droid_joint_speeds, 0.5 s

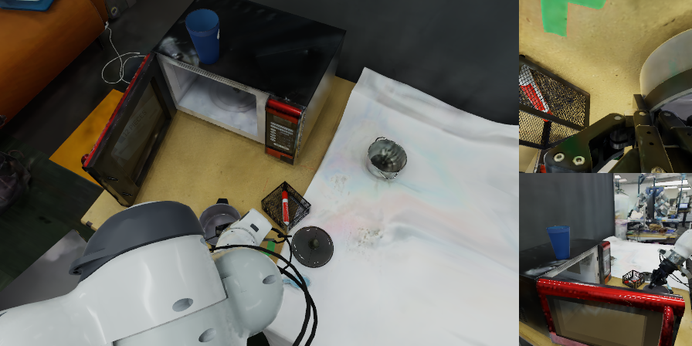R joints -39 56 14 -135 -47 209 -28, 492 -17 63, 41 35 -84, -65 76 0, 7. Camera 288 -253 966, 36 30 -89, 64 -77 0

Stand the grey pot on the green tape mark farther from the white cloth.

[-0.05, 0.04, 0.06, -0.01, 0.11, -0.02, -0.13, 1.00]
